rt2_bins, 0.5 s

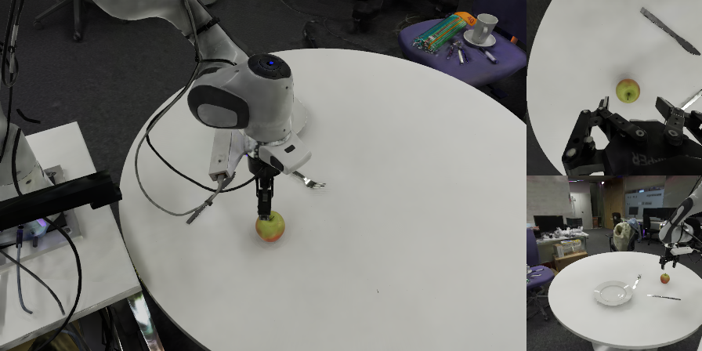R 457 -290 123, -2 -1 -100, 49 87 -2, 87. Camera 171 -817 852, 32 60 -73, 88 -47 0

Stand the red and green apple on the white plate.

0 130 126 124 129 128 125 1
